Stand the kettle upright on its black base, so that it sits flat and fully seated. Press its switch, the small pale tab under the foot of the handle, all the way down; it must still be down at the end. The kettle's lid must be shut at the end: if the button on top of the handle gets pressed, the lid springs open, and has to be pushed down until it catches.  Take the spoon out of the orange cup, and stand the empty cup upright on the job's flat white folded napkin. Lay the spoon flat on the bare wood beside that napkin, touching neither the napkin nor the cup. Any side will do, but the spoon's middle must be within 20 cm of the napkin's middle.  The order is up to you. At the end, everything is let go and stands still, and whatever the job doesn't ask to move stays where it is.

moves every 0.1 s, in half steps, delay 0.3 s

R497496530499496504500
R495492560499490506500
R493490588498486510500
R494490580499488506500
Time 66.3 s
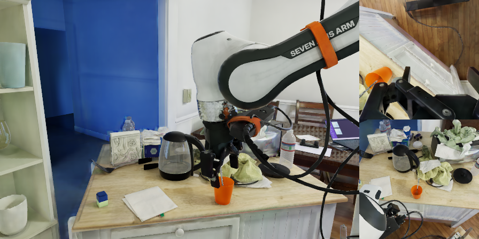C513 R530569389519597512435522428088e620471328

R491488586499486506500
R486484591501484506500
R484482603501482508500
R487484587501486506500
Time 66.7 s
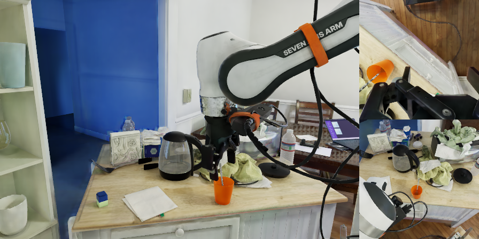C513 R529568397515598512437519425088e620470330

R488484591501486506500
R486484595501484506500
R484482605501482508500
R487484587501486506500
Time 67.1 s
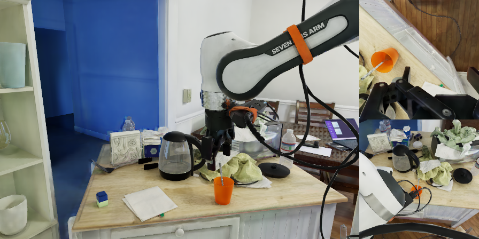C513 R528567410509599513441515421088e616469333

R488486593501486506500
R487486597501484506500
R485486609501482508500
R488488589501486506500
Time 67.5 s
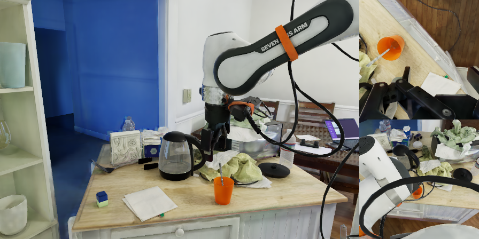C513 R527566421503599513446512417088e613467338

R488490593501486506500
R484490595499484506500
R482490604498482510500
R483492586499486508500
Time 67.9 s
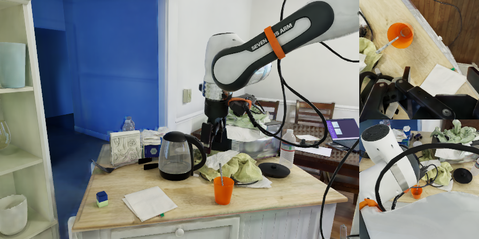C513 R526565433499599513451511414088e609466344

R482494590498486510500
R480496594498486510500
R478494604498484512500
R481494586499486508500
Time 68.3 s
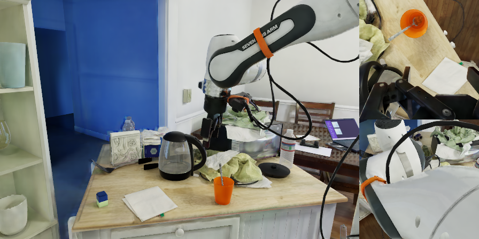C513 R526564445495599513457509410088e605466350

R482498590499486508500
R479498596498484510500
R478500606498484512500
R482498590500486510500
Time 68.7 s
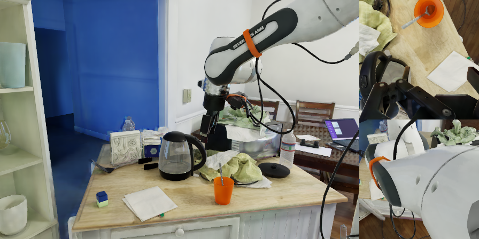C513 R525564455490599511461507408088e600466355

R483502597501486508500
R481502600500484510500
R479502610500484512500
R484502593501486508500
